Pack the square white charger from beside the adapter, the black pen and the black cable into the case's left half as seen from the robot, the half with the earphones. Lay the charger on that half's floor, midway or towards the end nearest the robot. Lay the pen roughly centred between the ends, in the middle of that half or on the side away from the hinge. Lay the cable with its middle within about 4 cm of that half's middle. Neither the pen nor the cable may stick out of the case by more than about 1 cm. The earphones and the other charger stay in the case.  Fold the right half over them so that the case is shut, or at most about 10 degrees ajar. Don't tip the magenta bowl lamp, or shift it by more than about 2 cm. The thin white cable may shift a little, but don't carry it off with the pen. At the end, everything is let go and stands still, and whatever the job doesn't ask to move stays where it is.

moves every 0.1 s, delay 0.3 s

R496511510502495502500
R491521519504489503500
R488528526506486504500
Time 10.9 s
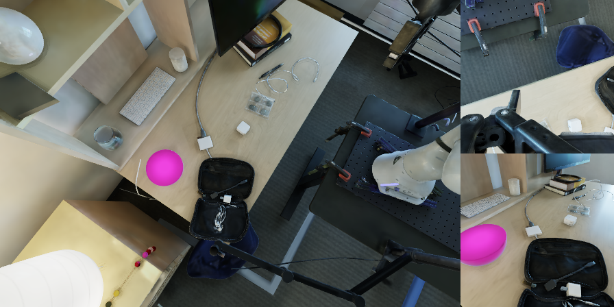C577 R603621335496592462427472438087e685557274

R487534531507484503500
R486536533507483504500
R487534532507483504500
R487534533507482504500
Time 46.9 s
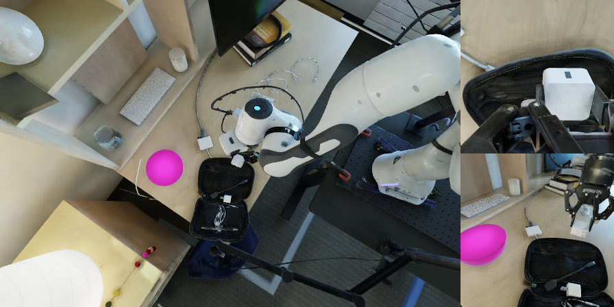C577 R512717291491598481593502465046e606576300

R505491452500492497490
R503492453500493497490
R501492453500493498490
R499493453500493498490
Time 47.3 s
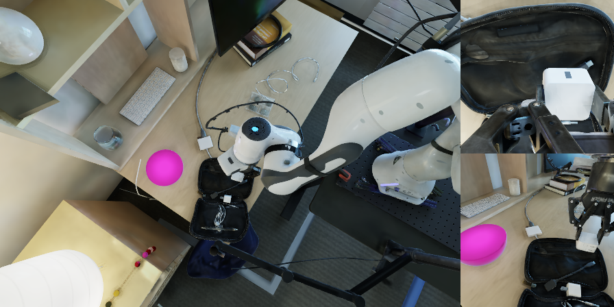C577 R512716276493598480597502475046e605576295

R498494456500493497490
R499494468499495497490
R499494474499496497490
R499494479500497497490
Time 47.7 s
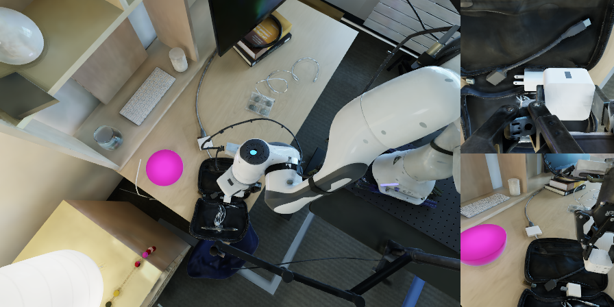C577 R512716261495598480599502484046e603577291

R500494480500497497490
R500493480500498498490
R501493482500498498490
R501493486
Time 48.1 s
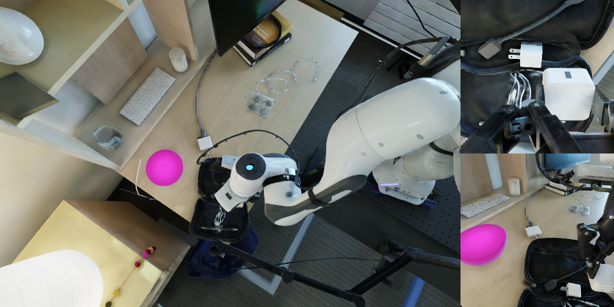C577 R511716255496598479599502489046e602578289

R502493488
R502492489500500497490
R502492489500499497490
R502492489
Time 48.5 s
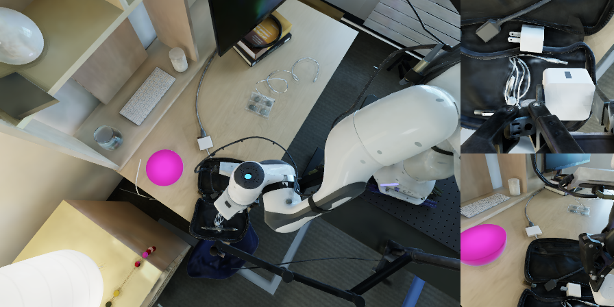C577 R510716249496598479600502493046e601579287

R502492492
R503492495
R503492497500501497490
R503492498500501497490
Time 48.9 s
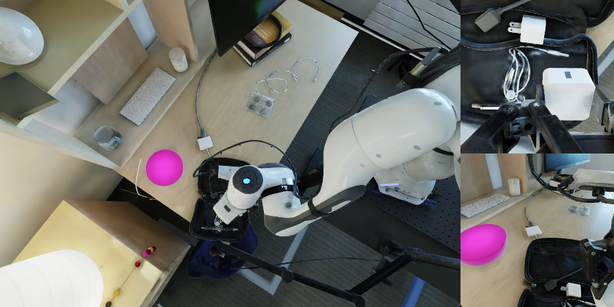C577 R510716247497598479600502495046e600580286

R503492498
R504492498
R503493498
R503494500
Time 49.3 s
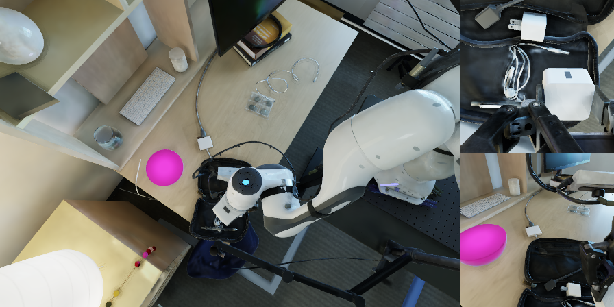C577 R510716246498598479600501495046e600580286

R503495501
R503496503
R502496503
R502497502
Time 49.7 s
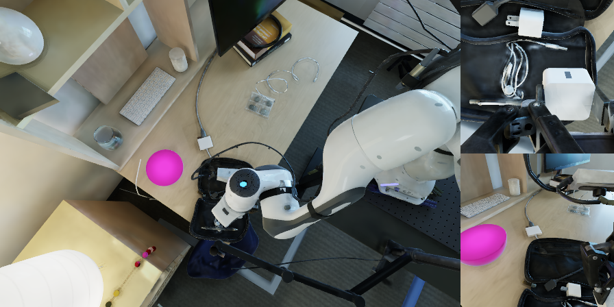C577 R510715245499598479600500494045e600580286

R503499501
R503500500
R503501500
R502501500
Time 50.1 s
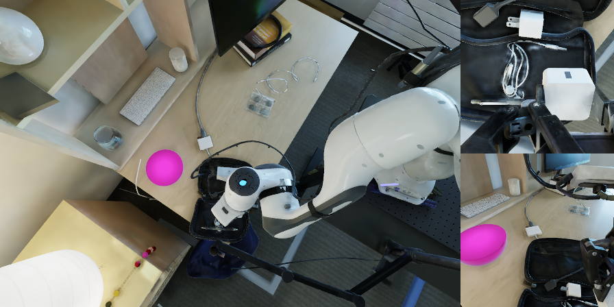C577 R510714246499598479600499494045e600580286

hold
hold
hold
hold
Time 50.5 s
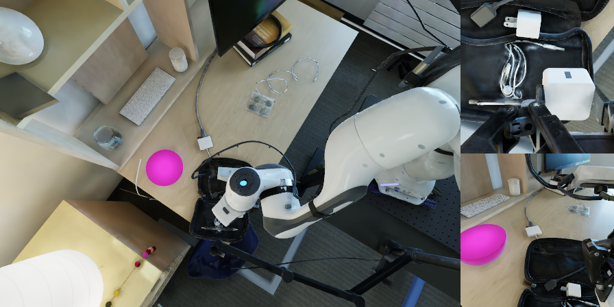C577 R511715246500598479600499494045e600580286

R498513493
R497526486
R496536480
R494536480
R492537483
R489534489
R487531493
